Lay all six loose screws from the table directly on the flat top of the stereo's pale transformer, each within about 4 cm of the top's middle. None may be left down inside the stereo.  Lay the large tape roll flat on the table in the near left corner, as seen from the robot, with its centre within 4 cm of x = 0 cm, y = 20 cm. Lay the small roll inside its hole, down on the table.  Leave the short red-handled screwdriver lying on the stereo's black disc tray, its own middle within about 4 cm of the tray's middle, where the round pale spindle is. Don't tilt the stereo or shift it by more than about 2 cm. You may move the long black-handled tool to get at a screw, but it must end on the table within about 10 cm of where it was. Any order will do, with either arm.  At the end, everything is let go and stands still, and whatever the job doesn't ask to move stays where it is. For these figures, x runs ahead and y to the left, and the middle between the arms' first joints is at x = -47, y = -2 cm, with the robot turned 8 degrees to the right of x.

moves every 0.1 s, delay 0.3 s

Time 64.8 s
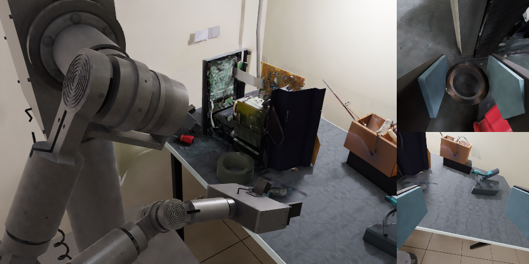C533 R547642392579538549559473424082e440617317 L498685539556577530549499413039e395635526

L469502526501499500490e477502475
L471502524502498500490e481501479
L480502514e489500487
L492501505e496500495
L498501501
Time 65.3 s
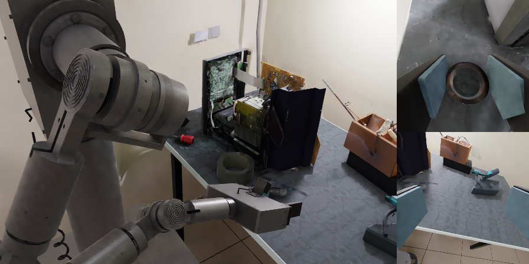C533 R547642392579538549559473424082e440617317 L486685550556577530549499413039e384637515

hold
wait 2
L500505501
L500511500
L499511500
L499508500e495501515
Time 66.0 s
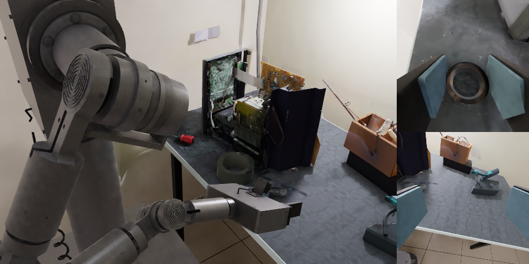C533 R547642392579538549559473424082e440617317 L482686553556577531550499413039e381637512

L499504500501500501514e495501518
L499501501502501501514
L500500501500500500506
hold
L500492500e499500510
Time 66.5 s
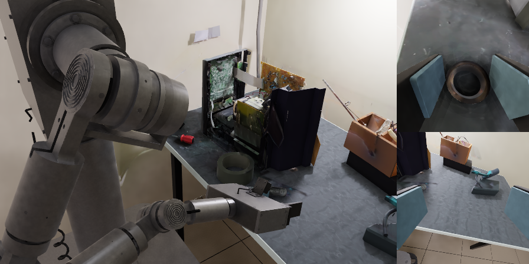C533 R547642392579538549559473424082e440617317 L482690553556577532550500413049e379637516

L500485500e499500512
L508480498500498502474
L515477495499496504474
L519480494499496504489
L519485494499495504500e533494508
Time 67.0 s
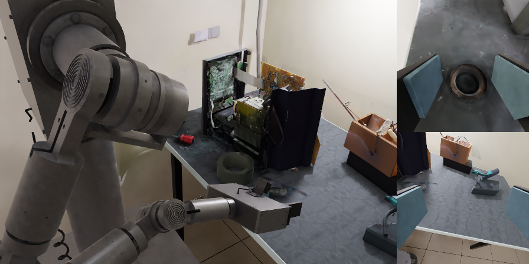C533 R547642392579538549559473424082e440617317 L482686553554578532551500414045e381637519

L511492496499497502500e517496511
L504496500
hold
hold
hold
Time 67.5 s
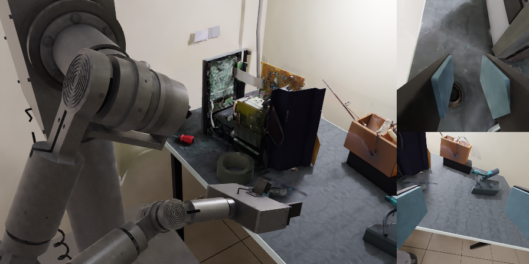C533 R547642392579538549559473424082e440617317 L490678550548581534556502417027e395635520

L503504497498499501500e505499503
L508514490492496505500e519494510
L512521485487492509500e534488518
L512521487486488512500e542482522
L507516492488486513500e543478522
L502508497492486512500e535479518
L500502501496491508500e522485511
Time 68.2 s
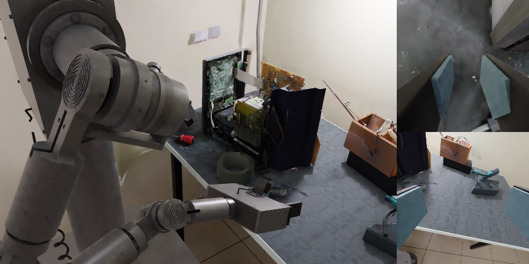C533 R547642392579538549559473424082e440617317 L492686545534590525564497423027e403632524

L501499502499497502500e508494505
hold
hold
hold
hold
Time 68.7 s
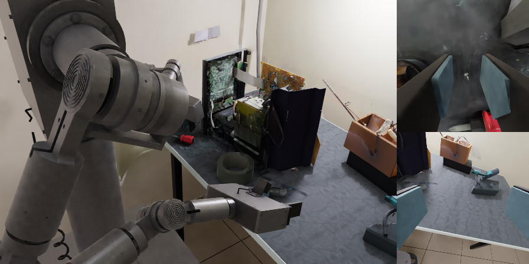C533 R547642392579538549559473424082e440617317 L492690543517597520576500435027e417625531

L500501500501498500487
L500502500502496499487
L500501499501497499495
L500502500501497499500e499499508
L500502501502497498500e499499511
L499502502502497499500
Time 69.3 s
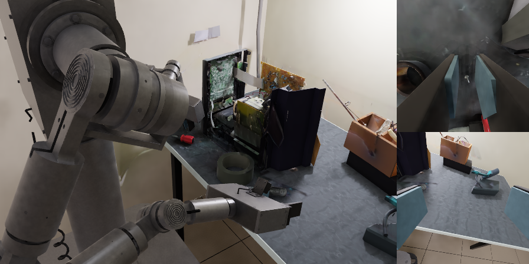C533 R547642392579538549559473424082e440617317 L493690544517596522578500438016e417625531

hold
L500502500
L500502501501499500500
L500502501e501497509
Le501497511
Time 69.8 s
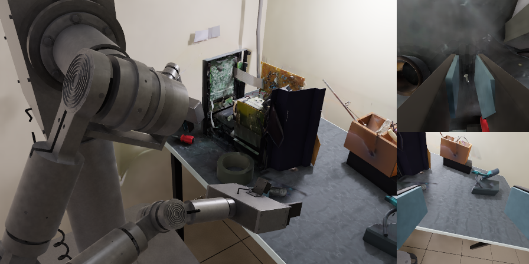C533 R547642392579538549559473424082e440617317 L492691543518596524581500441015e417625533

L501500502
L500501500
L500502501
hold
L500501500
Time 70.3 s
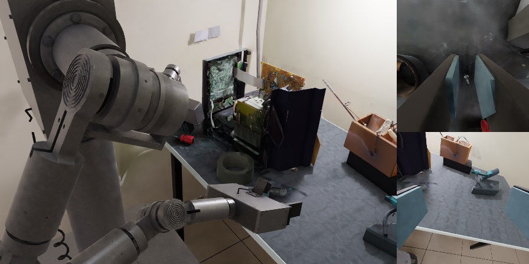C533 R547642392579538549559473424082e440617317 L492692543517595524581500441015e417624535

L500501500
L500502500e500498506
Le501498506
L500500500
hold
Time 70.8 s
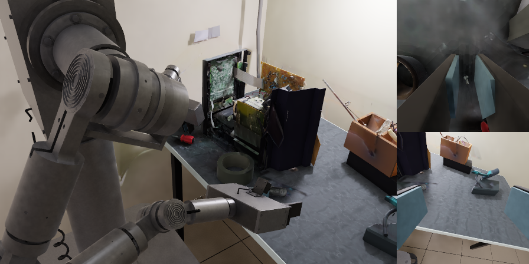C533 R547642392579538549559473424082e440617317 L492692543517595524581500441015e417624535

hold
hold
L500500501500499500491
L500501502500499500491
hold
hold
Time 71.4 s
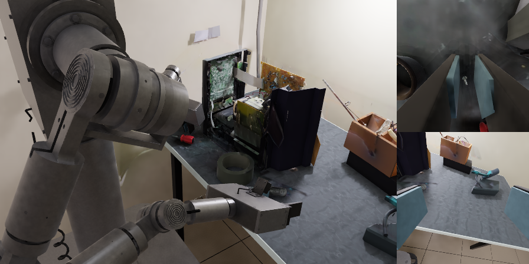C533 R547642392579538549559473424082e440617317 L493692543518595524581500442010e418624536

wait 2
L500490500501500500496
L499480499
L497474485500500500500
L494471472499500501508
L494471464499501502500
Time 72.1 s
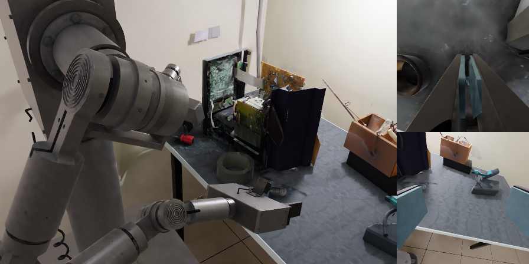C533 R547642392579538549559473424082e440617317 L492690543517595525582501442004e418623536

L493471463499501503500
L494476468
L495481475499501501500
L498490486
L501498497
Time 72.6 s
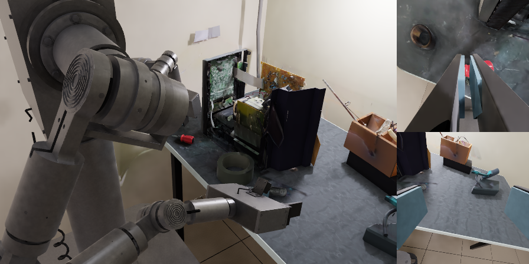C533 R547642392579538549559473424082e440617317 L488674528514596524581503441004e421623529

hold
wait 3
L509492496501504498500
L518485492502508497500
L525479489502512495500
L530475487502515494500
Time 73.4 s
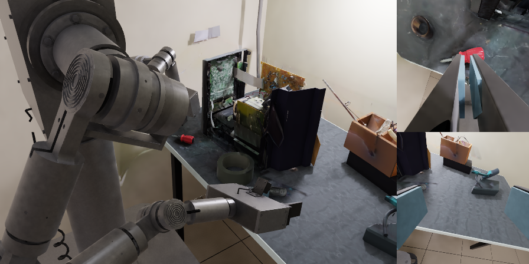C533 R547642392579538549559473424082e440617317 L488670523514596523580504440004e423622526

L532473487502515494500
L533473486502516494500
L532473486502516494500
L531473487502515494500
L532473488503515494500
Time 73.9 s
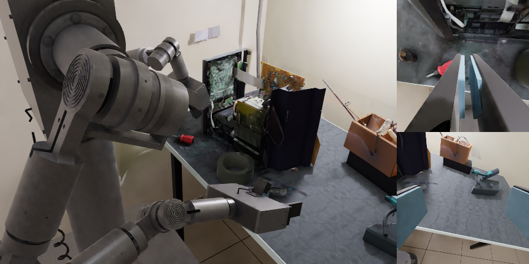C533 R547642392579538549559473424082e440617317 L502658516529593521562499421004e430616526

L532473488503515494500
L530475489502515494500
L529478491502514494500
L522485495502510496500e507490499
L515490497501507497500e505494498
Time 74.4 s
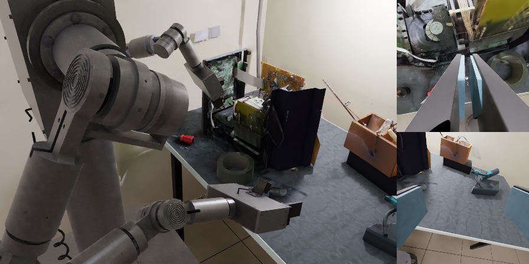C533 R547642392579538549559473424082e440617317 L520644508545589513535497406004e438607528

L512493497500506498500
L512493499501505498500
L512494500501505498500
L512495500501505498500
L512495501501505498500
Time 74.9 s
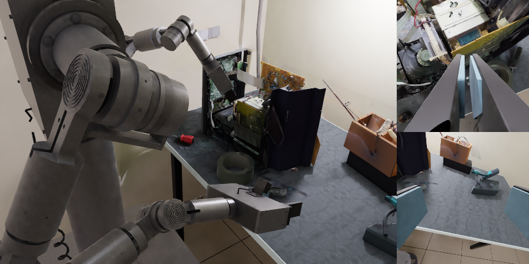C533 R547642392579538549559473424082e440617317 L530637505552585507518497402004e442602529

L512496502501505498500
L512497503501505498500
L512499503501505498500
L512500505501505498500
L511501507501505498500
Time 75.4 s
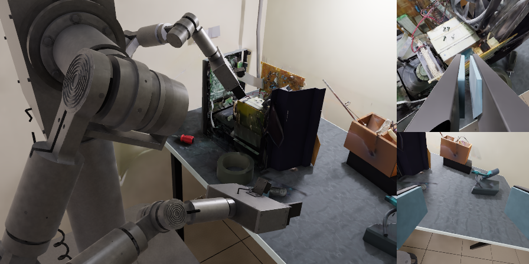C533 R547642392579538549559473424082e440617317 L537635504556583502507498400004e444599530

L512501507501504498500
L510501506500504499500
L510502506500504499500
L511502506501504498500
L510504505501503499500
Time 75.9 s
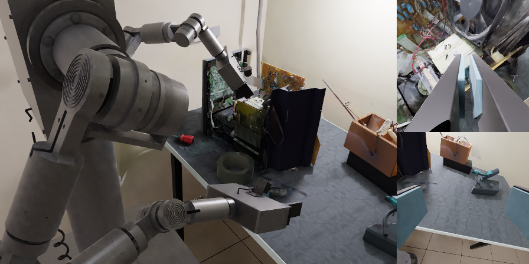C533 R547642392579538549559473424082e440617317 L543635507559580497497499400004e445596533

L510507505501503499500
L508509503
L505511501
L503509499
L502507500
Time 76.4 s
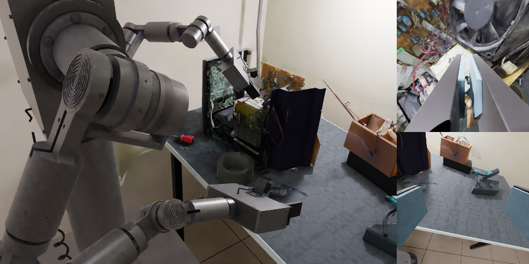C533 R547642392579538549559473424082e440617317 L549638509561579494491500400004e446594534

L501504500500500500514
L500501500500500500507
hold
hold
hold
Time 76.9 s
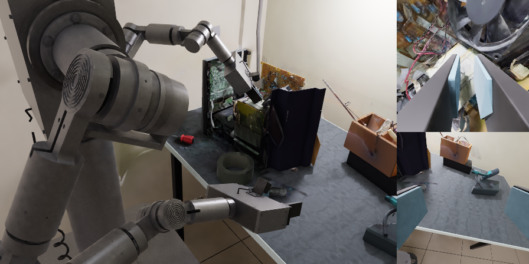C533 R547642392579538549559473424082e440617317 L550641510561579494490500400013e446594533

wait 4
L499493500498498500500
L498485500497496500500
L497486501495491499500
L496490501492487498500
L495494501491487498540
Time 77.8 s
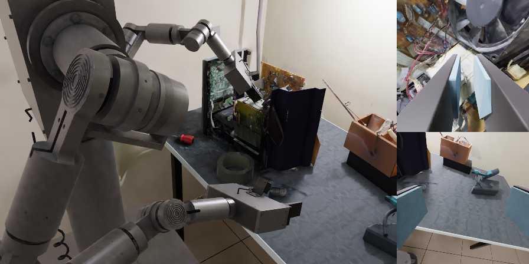C533 R547642392579538549559473424082e440617317 L550639509561579494493498400012e446594533

L495496501491487498540
L495497501491487499524e496506502
L496497500491487499505e497504503
L496497501491486498500
L495497501491486498500
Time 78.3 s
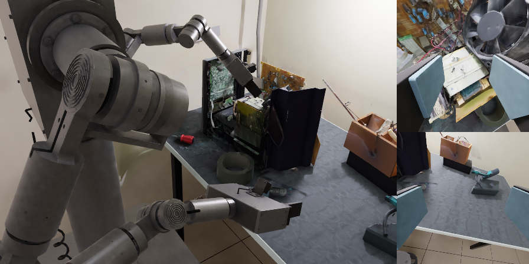C533 R547642392579538549559473424082e440617317 L548634510565576498517483403049e444598532

L495498500491487498500
L496498500491487498500e497504501
L495498500491487499500e499501502
L495498502492487499500
L496497501491486498500
